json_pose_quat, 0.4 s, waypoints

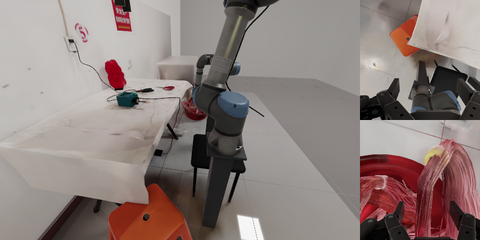R 225 -989 301, 41 7 -91, 90 13 42, 70. L 334 512 1215, 0 0 -100, 31 -95 0, 86. Camera 121 932 1159, 14 -84 -52, -99 -16 0
{"right": {"position": [0.225, -0.989, 0.301], "rotation": [0.136, 0.637, 0.741, 0.163], "gripper": 0.070}, "left": {"position": [0.334, 0.512, 1.215], "rotation": [0.001, -0.987, -0.159, 0.001], "gripper": 0.086}}

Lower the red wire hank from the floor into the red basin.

{"right": {"position": [0.251, -0.986, 0.245], "rotation": [0.137, 0.638, 0.740, 0.163], "gripper": 0.071}, "left": {"gripper": 0.087}}
